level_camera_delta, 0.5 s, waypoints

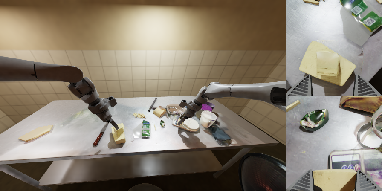R 336 580 539, -27 95 16, 51 0 86, 73. L -210 477 406, 17 96 20, 75 0 -66, 74. Base. Camera 658, 0 50 86, 100 0 0

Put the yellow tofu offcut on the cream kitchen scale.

R599495515500514500498 L500500500500500500501 B500500500
